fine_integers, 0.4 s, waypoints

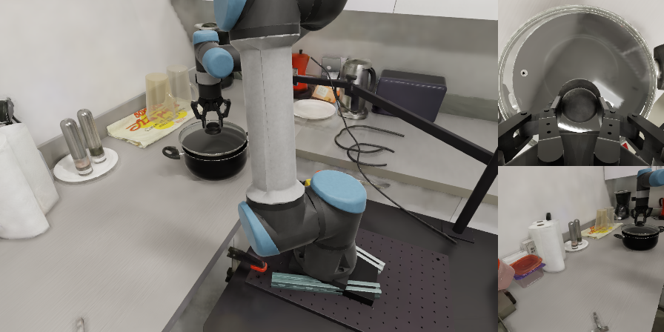R 287 483 180, 0 -1 -100, 54 -84 0, 42. Camera -521 -38 675, 74 35 -58, 43 -91 0
28683,48271,17961,30090,8830,-49,4199

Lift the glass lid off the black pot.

26000,46563,23465,30109,8852,1,194
